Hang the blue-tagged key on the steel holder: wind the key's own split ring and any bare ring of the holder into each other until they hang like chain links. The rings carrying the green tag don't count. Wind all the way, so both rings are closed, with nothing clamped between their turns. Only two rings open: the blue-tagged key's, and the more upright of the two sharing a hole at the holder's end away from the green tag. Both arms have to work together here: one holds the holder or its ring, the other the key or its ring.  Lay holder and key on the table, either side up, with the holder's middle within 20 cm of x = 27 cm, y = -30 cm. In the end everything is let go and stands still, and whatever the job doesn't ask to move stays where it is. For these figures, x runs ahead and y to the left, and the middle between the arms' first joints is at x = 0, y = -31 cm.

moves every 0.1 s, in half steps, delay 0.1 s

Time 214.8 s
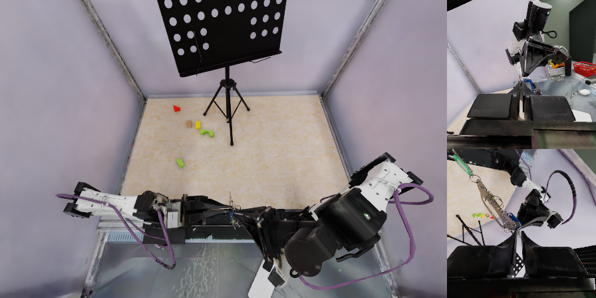C560 R504623269421561511444437447008 L499623275590457489502527404002

R499500498500498500495
R498498497
R498496497
R499496498
R499496498
R499496498
R499496498
R499498498
R499496498
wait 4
R498496497498500501514
R498496497498500501509
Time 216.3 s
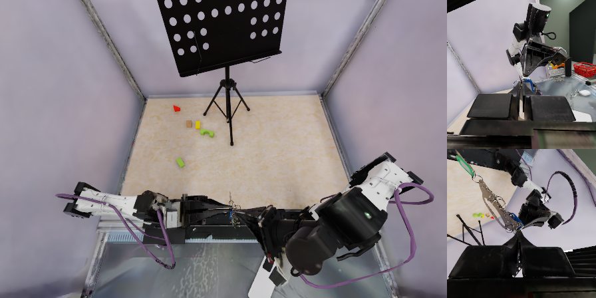C560 R504623269422561510444437446001 L499623275589456490502527404002

R498496497500500500509
R502496503
R507486510 L504512499
R512478514500504507500 L504514499500500507499
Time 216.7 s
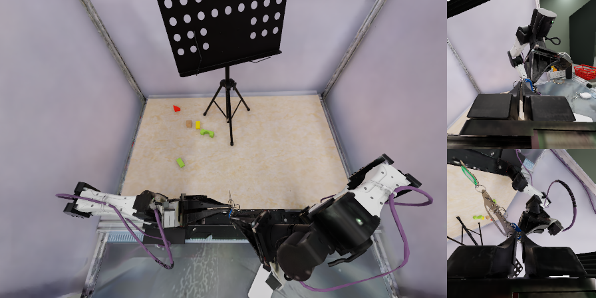C560 R502626266424564509443439445009 L499621275588453490503527404002

R512478514500504507500 L504514499500500507499
R512480514500504507500 L504514499500500507499
R510480515500504507500 L504514499
R506486513501504504500 L503510501
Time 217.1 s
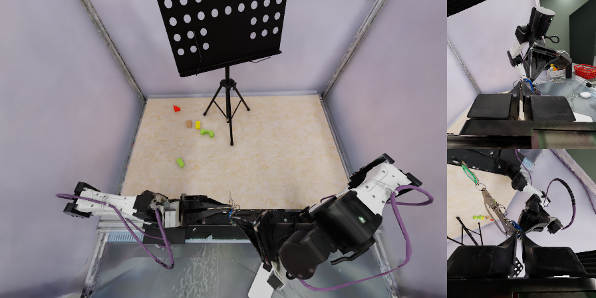C560 R503624267422562508444437446009 L499622275589455490503527404002

R503492508 L503506501
L500500500
hold
hold
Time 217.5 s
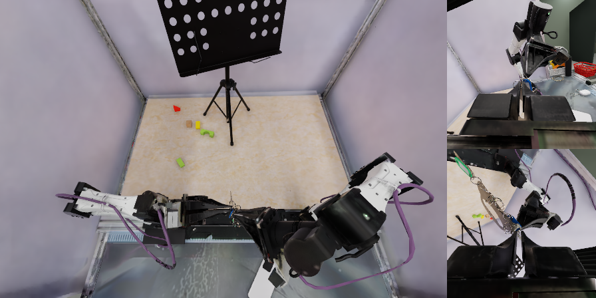C560 R504623268422561510444437446009 L500623275590457490502527404002

L497496499
R497502499 L497496499
R499504498 L499496498
hold
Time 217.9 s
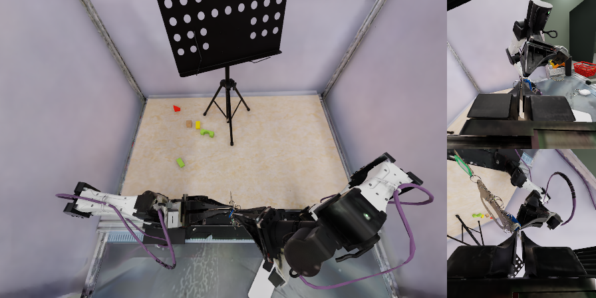C560 R503623268422561510444437446009 L500623275590457490502527404002

hold
L497496499
L498496501
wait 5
R499502498500500500491
R499502498500500500491
R500502500500500500495
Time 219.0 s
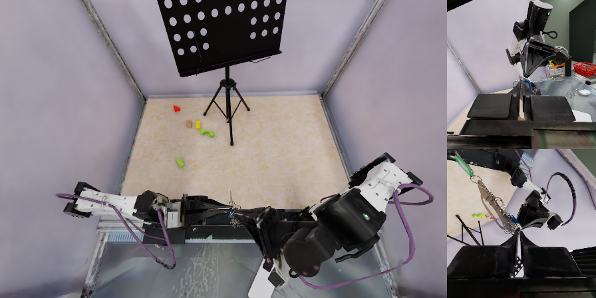C560 R503623268422561510444437446001 L500623275590457490502527404002

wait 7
R500500500496506505500
R502498499495510511500
R503496501493514515500
R501494502492518517500
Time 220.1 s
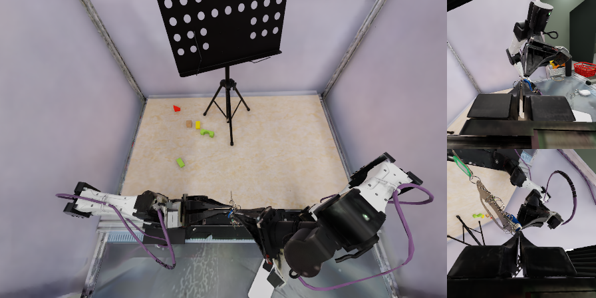C560 R503623268420559512444435449001 L500623275590457490502527404002

R502494503491520518500
R503492505489520520500
R505492507489520520500
R506490505489522520500
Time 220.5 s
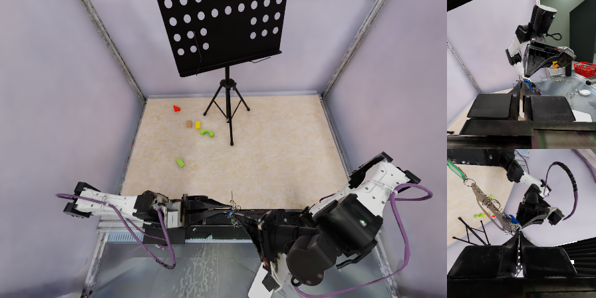C560 R503623268417553516446429455001 L500623275590457490502527404002

R506490505493518515500
R507492507494512509500
R505496507496508505500
R503498505498506504500
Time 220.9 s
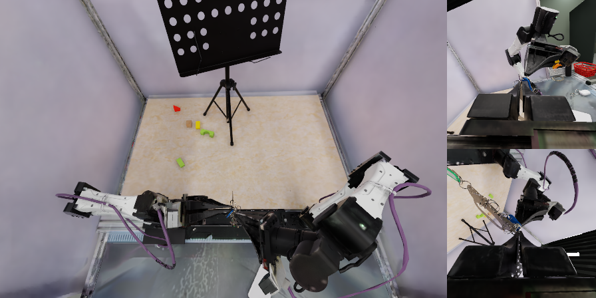C560 R503622268415549519448425460001 L500623275590457490502527404002

R503498505
R505498507
R503498505
R505498504
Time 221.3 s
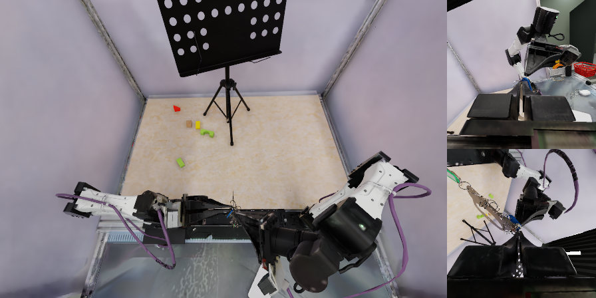C560 R503622268415548520448424462001 L500623275590457490502527404002

R505498504
R504500502
R502500503
hold
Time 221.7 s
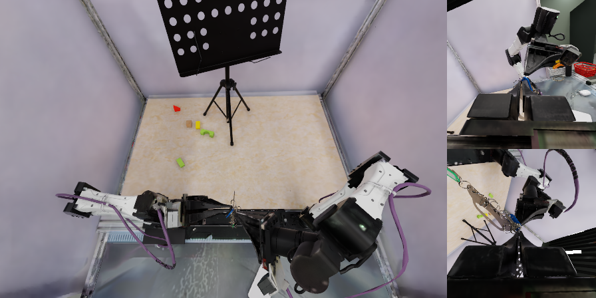C560 R503622269414548520448423462001 L500623275590457490503527404002

hold
hold
hold
hold
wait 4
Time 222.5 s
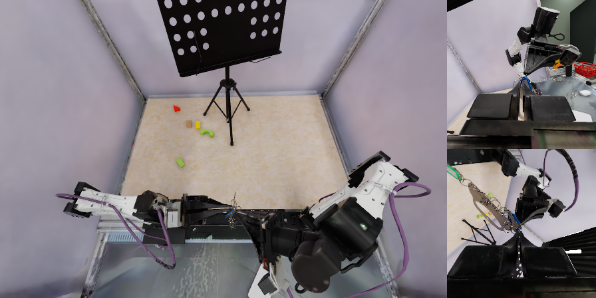C560 R504621269414548520448423463001 L500623275590457490503527404002

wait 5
R500500500501506504500
R500500500500514510500
R498500504499520513500
R496498505499526516500
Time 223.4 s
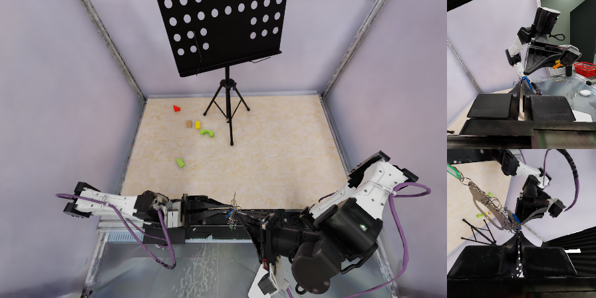C560 R504622269414547522449423462001 L500623275590457490503527404002

R495496506496528519500
R493494507496530522500
R494494509496532522500
R494494509495532521500
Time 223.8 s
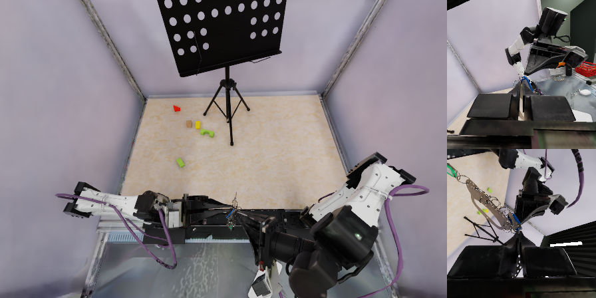C560 R503622269414541531450420467001 L500623275590457490503527404002

R496494508495526518500
R497494507495518513500
R499494506493512512500
R499494503494508509500
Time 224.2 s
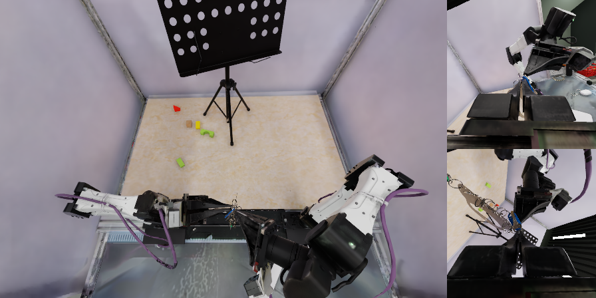C560 R503622270415538538451418471001 L500623275590457491503527404002

R499494503496508508500
R499494503497508507500
R499496503497508507500
R498496501499504506500
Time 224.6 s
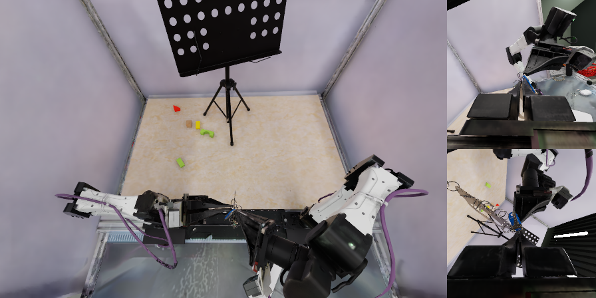C560 R503622270416536540452417473001 L500623275590457491503527404002

hold
hold
hold
hold
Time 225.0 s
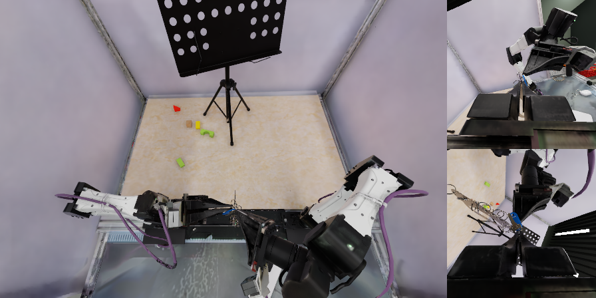C560 R503621270416535541453416474001 L500623275590457491503527404002

hold
hold
hold
hold
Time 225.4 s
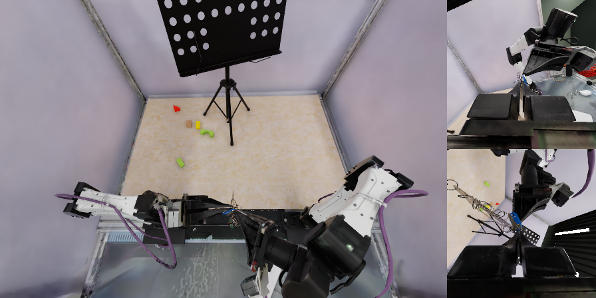C560 R503621270416534541453415474001 L500623275590457491503527404002

hold
hold
hold
hold
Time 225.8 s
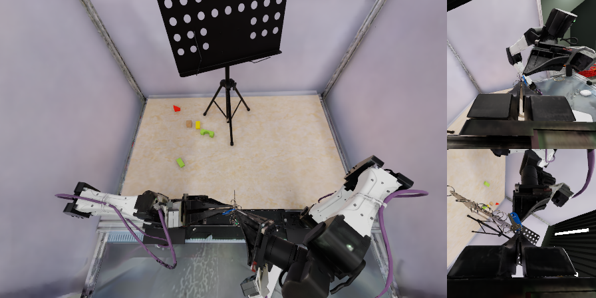C560 R503621270415534541453416474001 L500623275590457490503527404002

hold
hold
hold
hold
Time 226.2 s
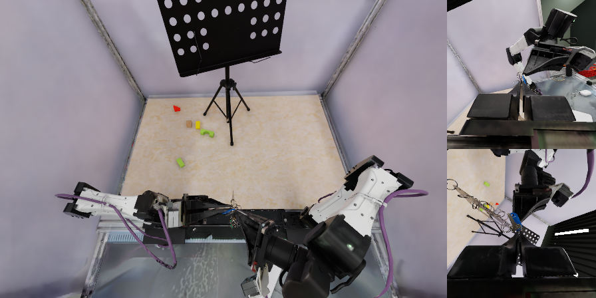C560 R503621270415535540453416474001 L500623275590457490503527404002

hold
hold
hold
hold
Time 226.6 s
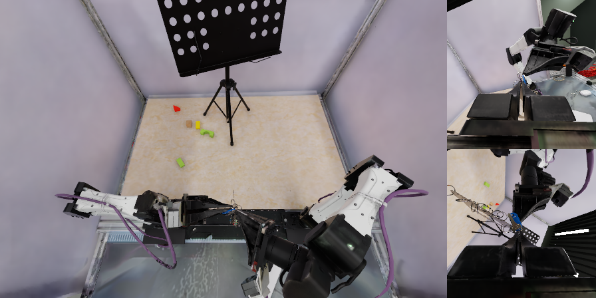C560 R503621270415535540453416474001 L500623275590457490503527404002

hold
hold
hold
hold
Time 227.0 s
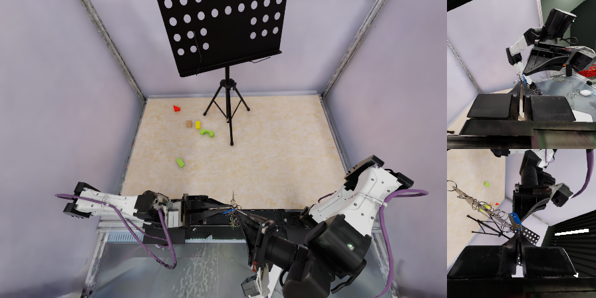C560 R503621270415535540453416474001 L500623275590457490503527404002

hold
hold
hold
hold
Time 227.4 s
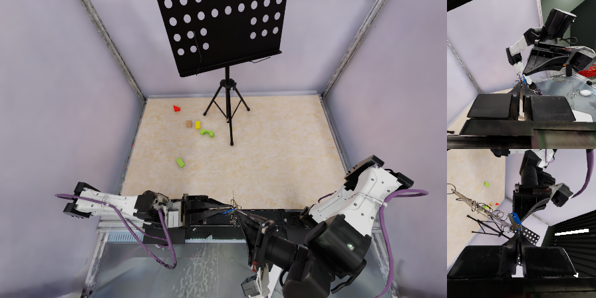C560 R503621270415535540453416474001 L500623275590457490503527404002

hold
hold
hold
hold
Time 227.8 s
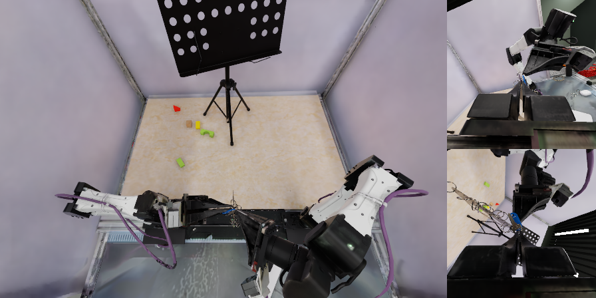C560 R503621270415535540453416474001 L500623275590457490503527404002

hold
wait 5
R500500500504502502500 L500500500500494500499
R500502500508504504500 L500498500499488498499
R500502500512506507500 L500498500499484498499
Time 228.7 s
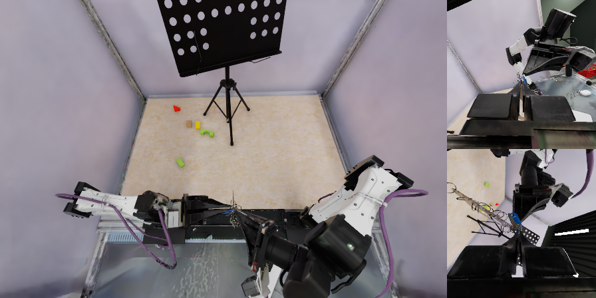C560 R503621269415535539453416473001 L500623274590457491503526404002

R501502504514510510500 L501498504502478499499
R502500511517514510500 L498494511502474496499
R503498515518514512500 L499492516502472496499
R503496515516514513500 L499488516501470494499
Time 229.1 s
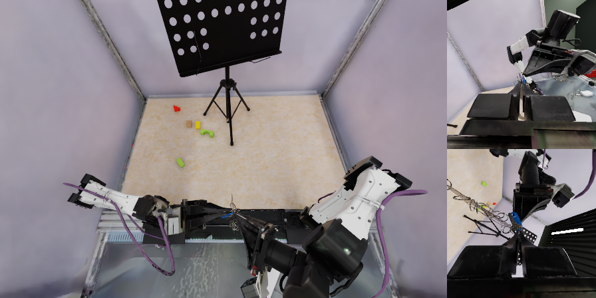C560 R502622268414530542455416469001 L500624273591458497509526404002

R503496515516514513500 L499488516501470494499
R502494513515514514500 L497488514501472494499
R501496512515516514500 L496488512501472494499
R502496513516516516500 L496490515501472494499
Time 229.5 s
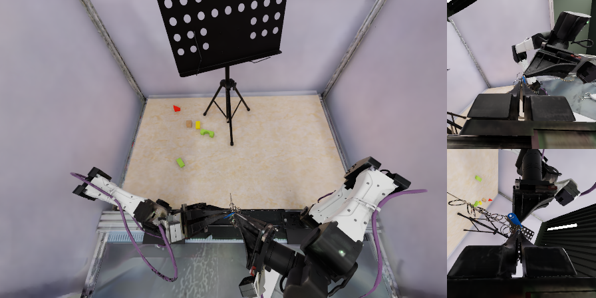C560 R502623268414524545458416465001 L500624273591458505518527405002

R502494513514516517500 L495488513501472494499
R503494512511512512500 L496490512501480494499
R501494509506510508500 L495488511500486493499
R503494508503508505500 L495488511500492493499
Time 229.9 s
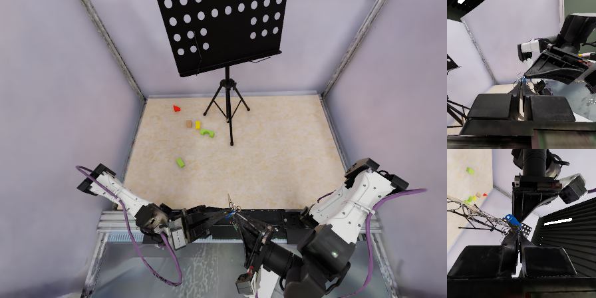C560 R502622269415516549462416461001 L500623273589457514528527408002

R501498509502508503500 L495492511501494494499
R503500508502508503500 L497496509501494497499
R502502506502506503500 L497498507
R501504504 L499502506
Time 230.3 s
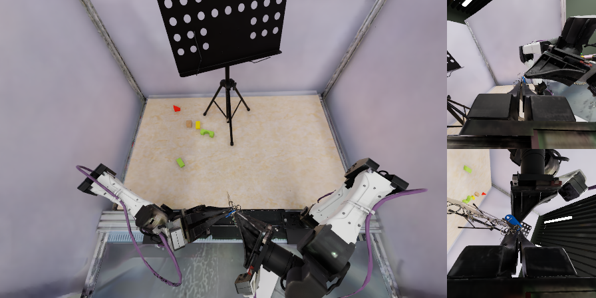C560 R502622269415515551463416462001 L500622274588456516530527408002

R501504504 L499502503
hold
hold
hold
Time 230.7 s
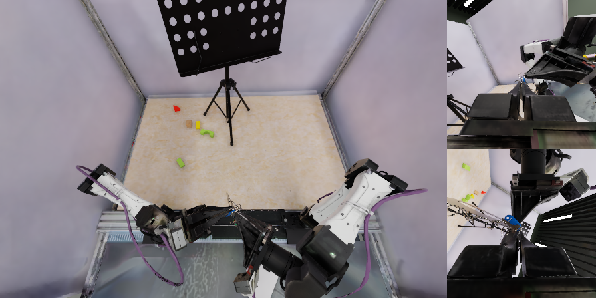C560 R503622269415514552463416461001 L500622274588456517531527409002

hold
hold
hold
hold
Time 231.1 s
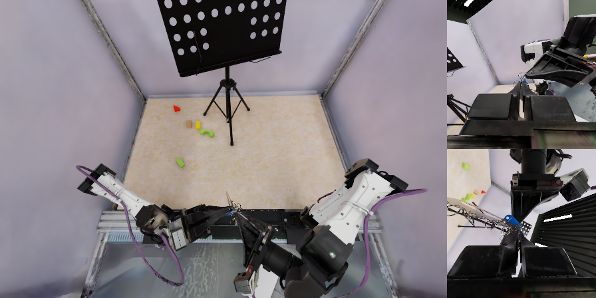C560 R503622270416514552463416461001 L500622274588456517531527409002

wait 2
R500500500494502499500 L500500500496502498499
R500498500492504498500 L500500500491502497499
R499496503487506499500 L500500500485504496499
R499494503484508499500 L498496501482506495499
R499496503482508498500 L498498501479506495499
R499496503482508498500 L500498500479506495499
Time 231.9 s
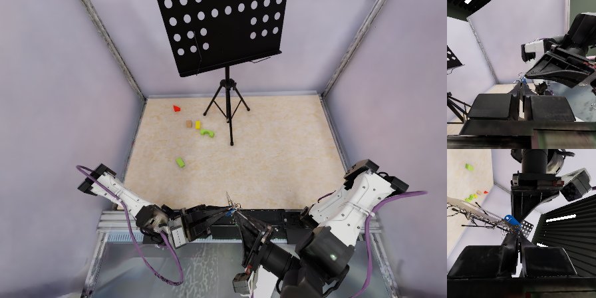C560 R502622270417517554460415466001 L500622274588456518530522407002

R501498504481508496500 L500500500479506495499
R501498504481508496500 L500500500478506496499
R501500504481508496500 L500500500478506496499
R501500504481508496500 L502502499478506496499
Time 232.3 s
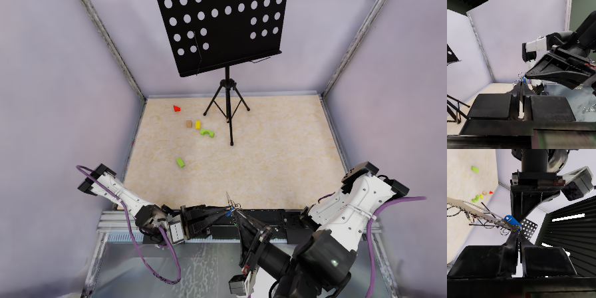C560 R502621270420521556458413473001 L500622275587456520530515406002

R502502503483504497500 L502502499483506497499
R504502502486502497500 L502502499489504498499
R504502502491500497500 L502502499493504500499
R503502501492500498500 L502500499494504499499
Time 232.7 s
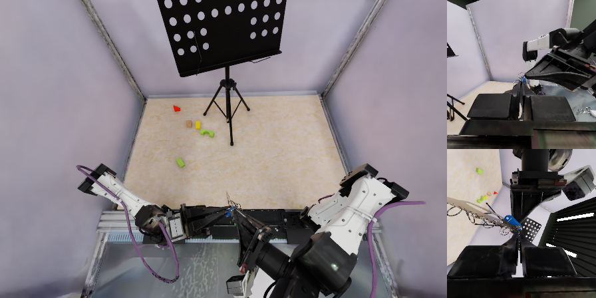C560 R502621271422525557457412479001 L500622275587456522529509405002

R503500501494500499500
hold
hold
hold
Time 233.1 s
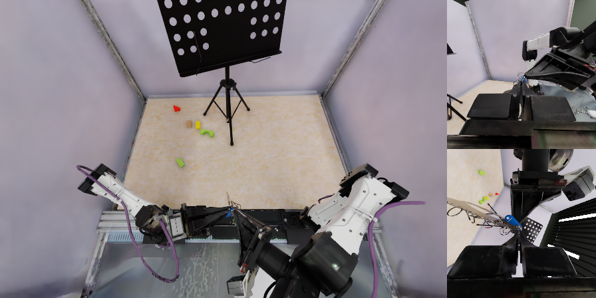C560 R502621271422526556457412481001 L500623275587457522528506404002

hold
L499496498
L499496498
L499494498
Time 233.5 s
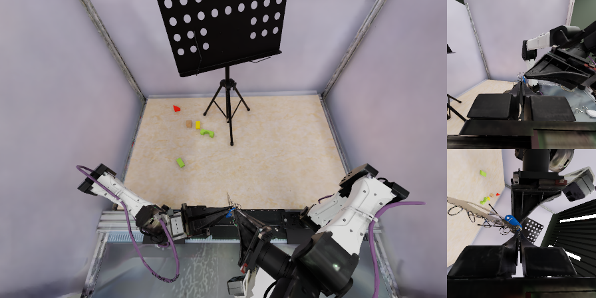C560 R502622271422527556456412481001 L500623275588457522527506404002

L499496498
L499496498
L499496498
L499496498
R500498500500500500514 L499496498
R500498500500500500513 L499496498
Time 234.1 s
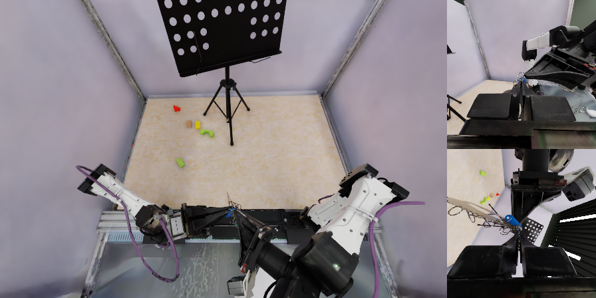C560 R502621271422527556456412481002 L500623275588457522527506404002

R500498500500500500511
R499496498 L501504502
R498496497 L504508502501496504499
R498496497 L504508502501496504499
